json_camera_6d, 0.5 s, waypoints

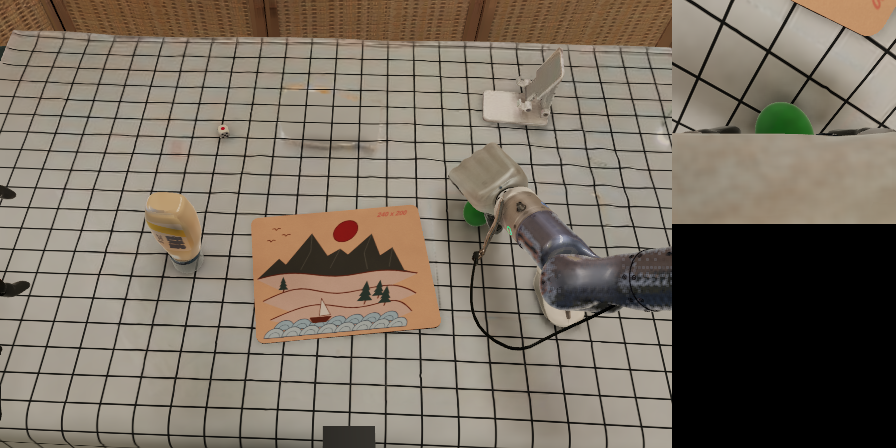R 220 -23 968, 1 52 85, -49 -74 46, 66, tips -18 88 127, -32 142 142, -36 80 97, -44 81 71, -62 81 66. L -389 21 770, 39 -7 92, -13 -99 -2, 98, tips 4 71 140, 17 156 145, 22 76 85, 36 80 71, 53 80 66. Camera 845, -1 -52 -85
{"right": {"position": [0.220, -0.023, 0.968], "rotation": [-0.874, 0.420, -0.244, -0.486, -0.744, 0.459], "gripper": 0.066, "thumb": [-0.018, 0.088, 0.127], "index": [-0.032, 0.142, 0.142], "middle": [-0.036, 0.080, 0.097], "ring": [-0.044, 0.081, 0.071], "little": [-0.062, 0.081, 0.066]}, "left": {"position": [-0.389, 0.021, 0.770], "rotation": [-0.913, 0.108, 0.393, -0.127, -0.992, -0.025], "gripper": 0.098, "thumb": [0.004, 0.071, 0.140], "index": [0.017, 0.156, 0.145], "middle": [0.022, 0.076, 0.085], "ring": [0.036, 0.080, 0.071], "little": [0.053, 0.080, 0.066]}}

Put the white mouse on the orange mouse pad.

{"right": {"position": [0.220, -0.050, 0.925], "rotation": [-0.874, 0.420, -0.243, -0.485, -0.744, 0.460], "gripper": 0.073, "thumb": [-0.018, 0.088, 0.127], "index": [-0.032, 0.141, 0.142], "middle": [-0.036, 0.080, 0.097], "ring": [-0.044, 0.081, 0.071], "little": [-0.062, 0.081, 0.066]}, "left": {"position": [-0.389, 0.021, 0.770], "rotation": [-0.913, 0.109, 0.394, -0.129, -0.991, -0.024], "gripper": 0.103, "thumb": [0.004, 0.072, 0.140], "index": [0.017, 0.156, 0.145], "middle": [0.022, 0.076, 0.085], "ring": [0.036, 0.080, 0.071], "little": [0.053, 0.080, 0.066]}}
